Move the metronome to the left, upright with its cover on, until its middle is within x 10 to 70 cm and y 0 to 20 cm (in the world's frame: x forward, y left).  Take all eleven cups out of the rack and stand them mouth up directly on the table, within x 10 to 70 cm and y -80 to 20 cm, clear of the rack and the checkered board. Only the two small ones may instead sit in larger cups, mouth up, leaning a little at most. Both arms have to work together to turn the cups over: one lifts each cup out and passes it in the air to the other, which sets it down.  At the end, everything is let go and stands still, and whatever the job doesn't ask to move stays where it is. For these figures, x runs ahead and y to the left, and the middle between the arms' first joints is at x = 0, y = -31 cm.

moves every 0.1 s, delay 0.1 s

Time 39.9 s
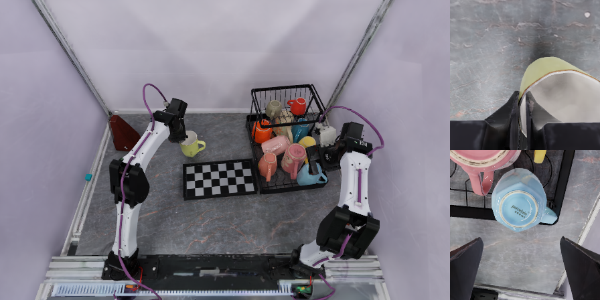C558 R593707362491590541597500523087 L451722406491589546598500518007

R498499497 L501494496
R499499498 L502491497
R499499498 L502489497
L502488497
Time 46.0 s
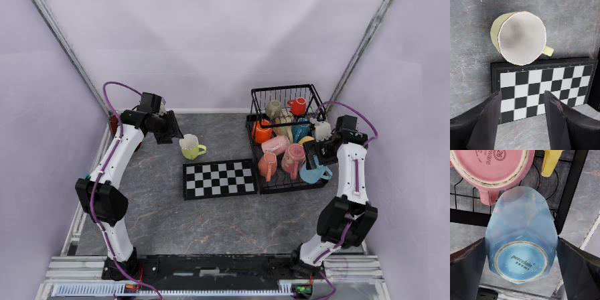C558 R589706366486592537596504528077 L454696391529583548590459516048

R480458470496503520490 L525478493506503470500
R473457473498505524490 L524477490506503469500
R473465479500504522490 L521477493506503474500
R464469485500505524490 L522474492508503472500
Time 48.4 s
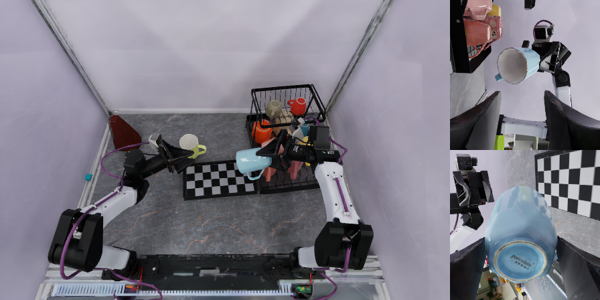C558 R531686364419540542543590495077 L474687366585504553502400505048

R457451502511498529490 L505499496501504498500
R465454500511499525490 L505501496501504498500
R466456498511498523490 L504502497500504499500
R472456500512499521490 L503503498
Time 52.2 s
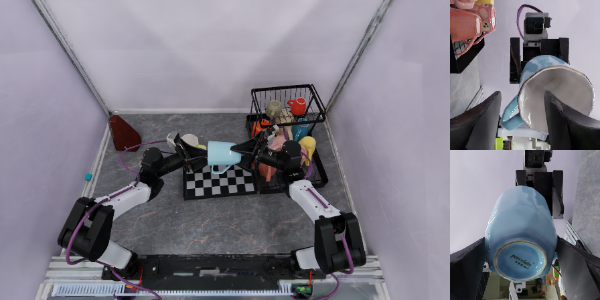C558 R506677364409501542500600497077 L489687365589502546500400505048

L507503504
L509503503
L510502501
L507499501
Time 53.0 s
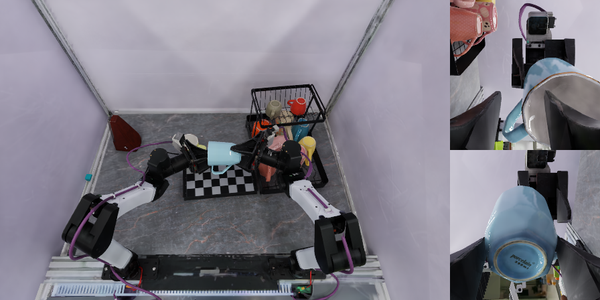C558 R506678363409502542500600496077 L494689365589503546501400505048

L502499502
L501499502502500499478
L501499502502500499478
L501499502502500499483
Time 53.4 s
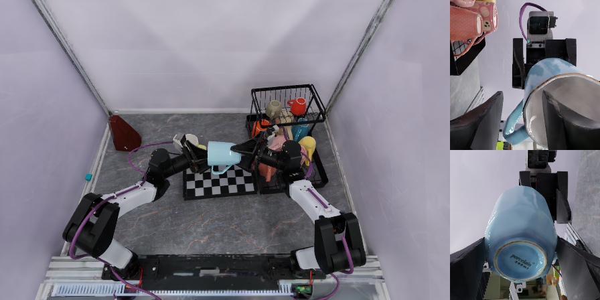C558 R506678363409502542500600496077 L494689365589503546501400505035

hold
hold
L500498500
hold
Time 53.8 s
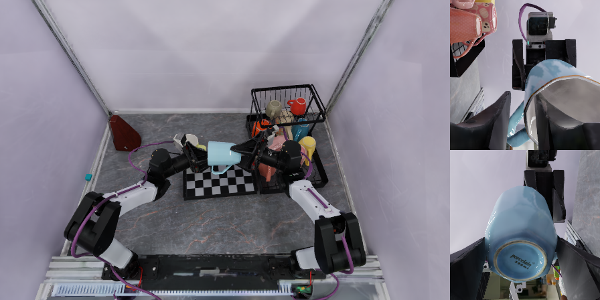C558 R506678363409502542500600496077 L495689365589502546500400504026

L500499500500500500484
L500500500500500500484
L500500500500500500488
L500502499
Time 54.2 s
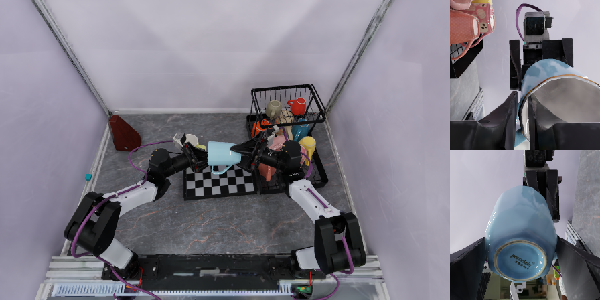C558 R506678364409502542500600496077 L495688365589501546499400503011

L500502499
L500502499
L500502500
L499502500499500501490
L499502500499500501490
L499503500499500501493
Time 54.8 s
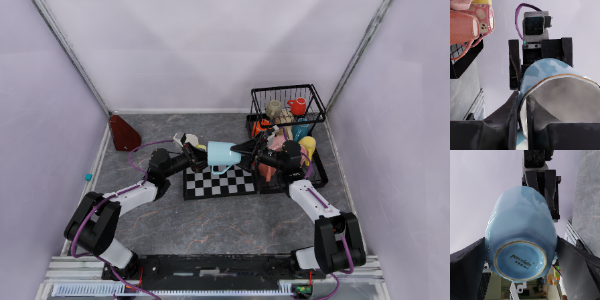C558 R506678364409502542500600495077 L495688365589500546500400502008

R500498500 L499502500498500500493
L499502500498500500493
L500502500
R500498499 L499502500
L499502500
L499502500
L499502500
L499502500
L500502500
L500502500
L500502500
L500502500
L500502500
L500502499
hold
hold
L500502500
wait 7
R500499500501500500514
R500499500501500500511
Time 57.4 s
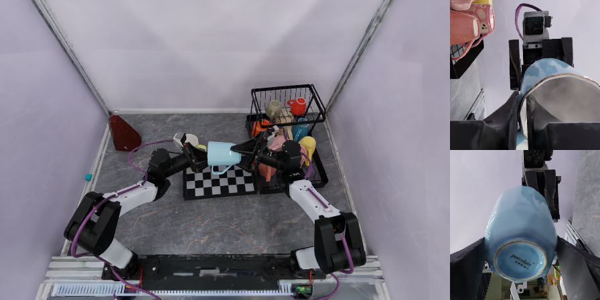C558 R506678364409503542500600495077 L495688365589501546500400502008

R500499500501500500510
L500497500504500500494
R500502500 L500497499506500501494
R500502500 L500497499507500501494
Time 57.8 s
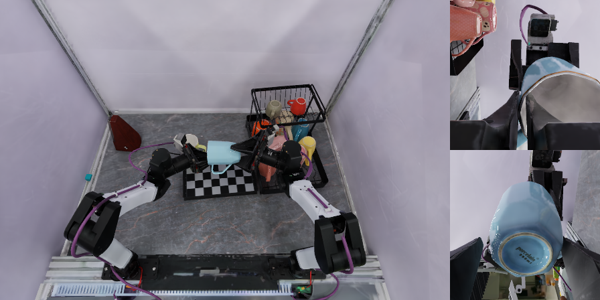C558 R506677364409501542500600497088 L495689365588503547499400509007

R500502500 L500497499506500501494
R508503494498499499500 L500497499506500501494
R516503487498498499500 L500497499505500501494
R527507481497497498500 L495504499504503506494
R535513477495497497500 L489512500502506512494
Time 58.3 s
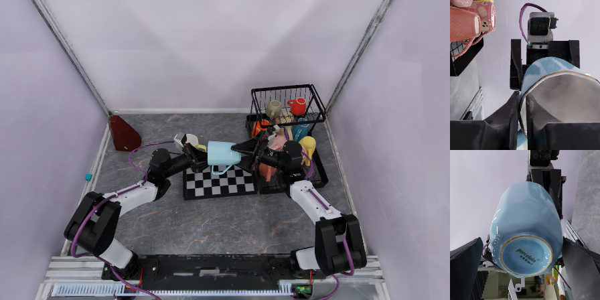C558 R507676362409501542500600498088 L495689364589502545500400504007

R541520478495499493500 L480514503502507517494
R541526478495500489500 L476510505502508519494
R540534478493500486500 L477499503503509517494
R540543484491503482500 L476477504509512515494
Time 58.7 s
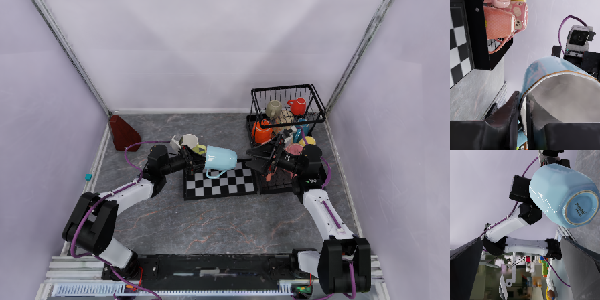C558 R520673356410502545506600508088 L489700366588521543519402507007

R542543489491505479500 L472465505513515515494
R541542493493506477460 L467461506515516517494
R539542491494506475460 L464463505515516518494
R534549491492506475465 L464469502513517519494
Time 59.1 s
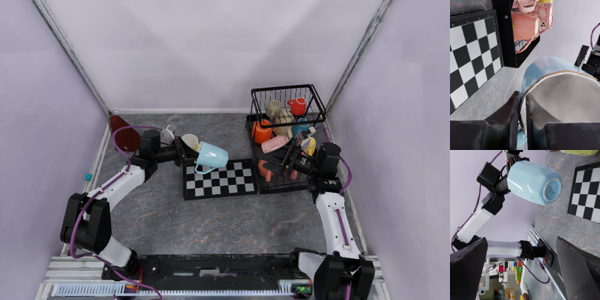C558 R534676356417516553527595514064 L478698372585536539540408497007

R532554492491507475492 L465476500510517520494
R531555493491508475495 L466484501507517520494
R531555494492508474500 L466489502505516521494
R531553495493509473500 L465490502504514521494
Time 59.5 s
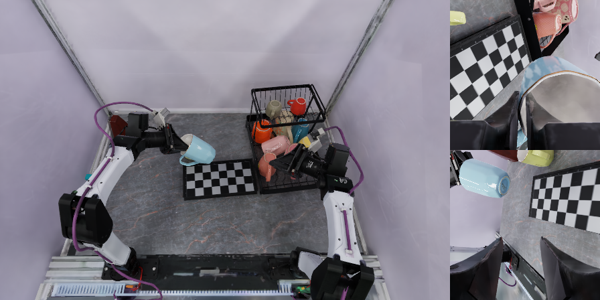C558 R543684357428532561550585515043 L466692378579550535559422479007

R532551496494509473500 L464489504505513522494
R532551497495509473500 L463489505506512522494
R533554497494510473500 L462490507506511522494
R532559497493510473500 L463493508506510522494
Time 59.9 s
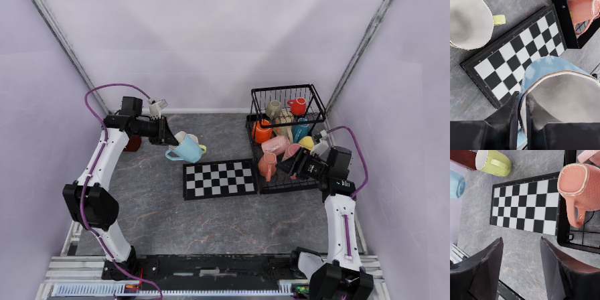C558 R552690358444544570572567515043 L455691383568566531573442465007

R532562498493511473500 L463495509506510522494
R532560499494510472500 L464498511507509522494
R531558500495510472500 L465500513508508521494
R531556501496510472500 L467505515509507521494
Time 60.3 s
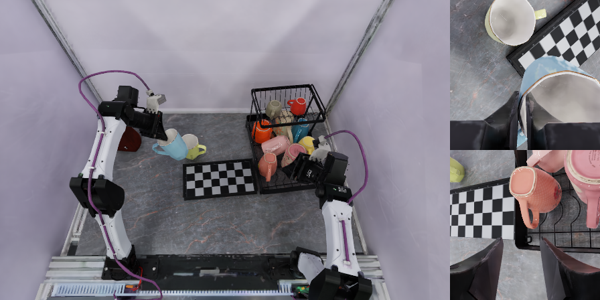C558 R561700360465553577589546508043 L444692389553579532581465452007

R532555501497510472500 L468509518510506521494
R531552501497510473500 L473516520512505519494
R530548501497510475500 L476522523513504518494
R526541500496508479500 L481522524513503514494
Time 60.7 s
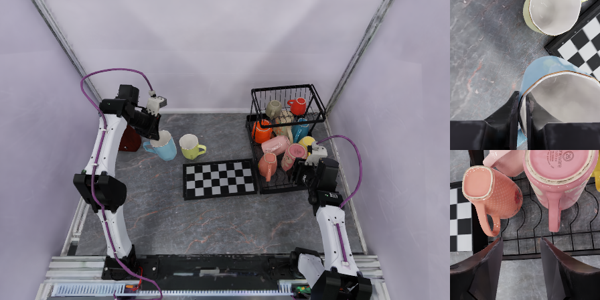C558 R568710362486555582598522502043 L434699394537587533581487443007

R521538497495507483500 L489517519513501509494
R517536494494505487500 L497507517514500503494
R512538492492504490500 L501504513513499499494
R509538490490503492500 L503498511512498497494
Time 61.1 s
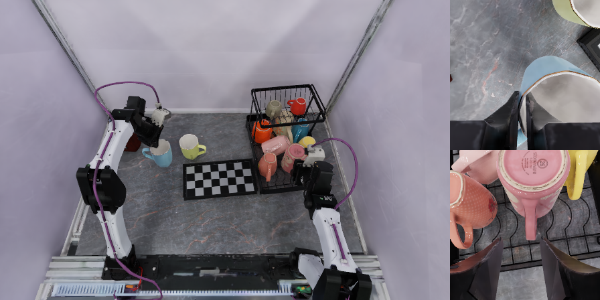C558 R574713365499552586600506497043 L429715395527591532580497440007

R506535490490502495500 L505491510511498496494
R503534489489502497500 L505486508510497496494
R502535488488501498500 L505483506508497496494
R501536487487501499500 L505481504507497496494
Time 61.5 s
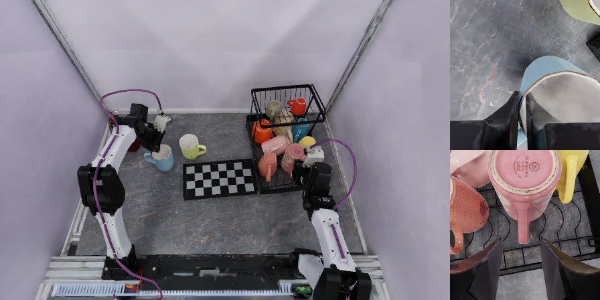C558 R575713366503549587600502495043 L429723395527591532579498439007

R501536486487501499500 L505481503506497495494
R501537486487501499500 L505481502506497495494
R500534487488500500500 L505482501505497496494
R500524490491500500500 L505481501505497495494
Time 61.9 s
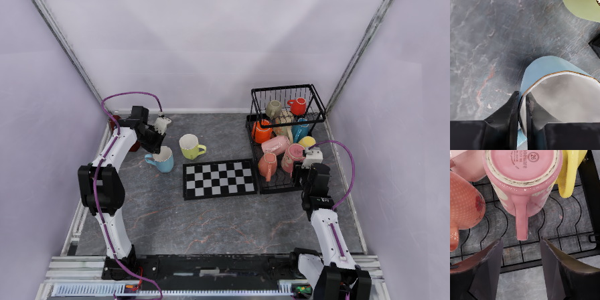C558 R575717364504553585600500495043 L429725395527591532579498439007

R500512493494500500500 L505479502506497495494
R500504496 L505479502506497495494
R500501498 L506479502505497495494
L506479503505497496494
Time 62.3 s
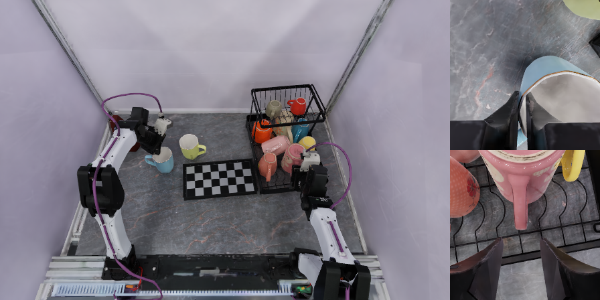C558 R575722362504559581600500495043 L429725394527591533579499439007

L506479503504497496494
R500498501 L505479503504497496494
R500497502 L505479503504497495494
R500497502 L505480503504498496494
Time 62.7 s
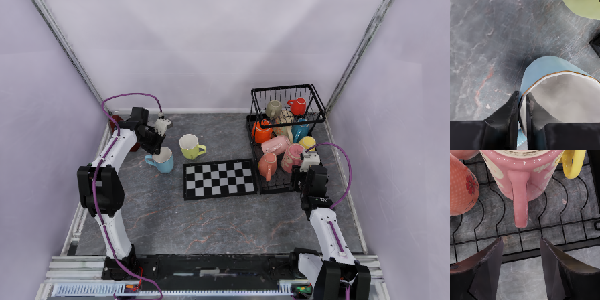C558 R575723361504559580600500495043 L429725394527591533579499439007

R500497502 L505481503504498496494
R500497502 L505485503503499496494
R500497502 L504491503502499497494
R500497502 L503496503
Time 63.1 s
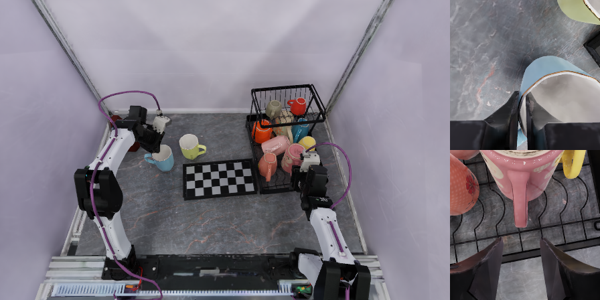C558 R575723361504559580600500495043 L430721394528589536581499441007

R500498502 L501499502
R500497502 L501500502
R500497502
R500498502
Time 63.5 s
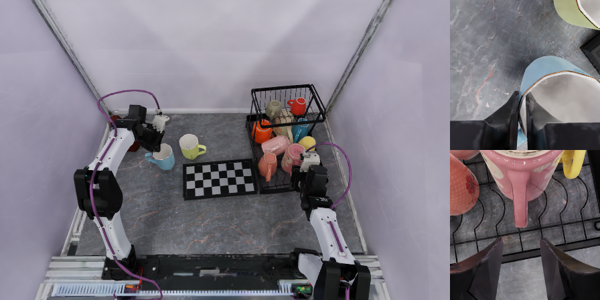C558 R575723361504559580600500495043 L430720395529588537581498441007

R500498502
R500498502
R500498502
R500498501
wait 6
R501503515504502500500 L499505502
R502507530506504500500 L499509503501500500494
R502508531506504500500 L500510503
R502513529504504501500 L499513501
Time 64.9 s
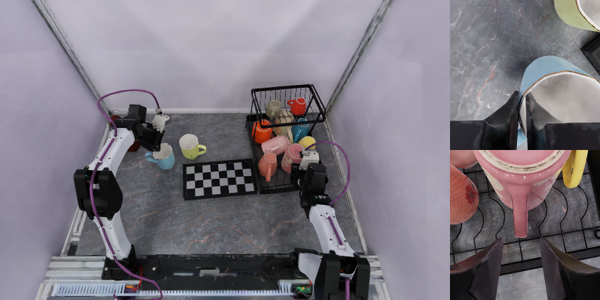C558 R575724366505558581600499495043 L430720396529588538581499441007

R503510528504503501500 L499518497
R502511524502502501500 L499520494497500501494
R501513518500502501500 L499520492496501501494
R501506510 L499516493496500501494
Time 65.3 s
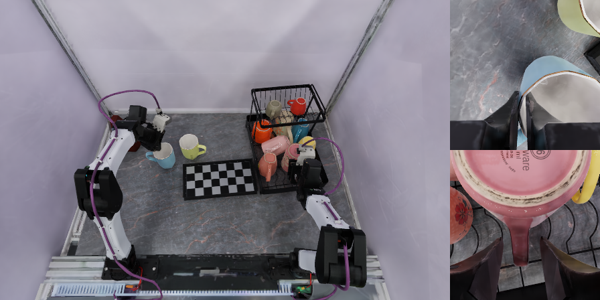C558 R576730373505558581600500494043 L430721397529587540581500441007

R500500506 L499514494497500501494
R501498504501502500489 L499514493497501501514
R500498502501502500489 L499515493496500501507
R500500501500502500492 L499514493496500501506
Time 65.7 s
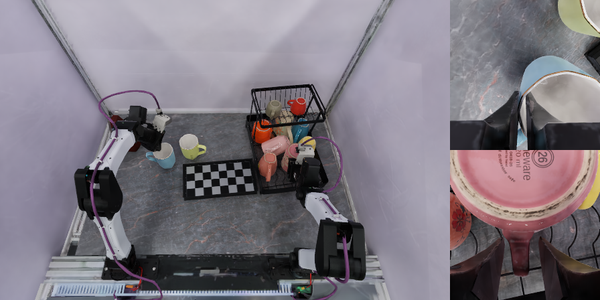C558 R576731375505558582600500494037 L430721397529587540581500441012

L498515491495500501500
L498515490495500501500
L498513491496500501500
L498508495497500501500
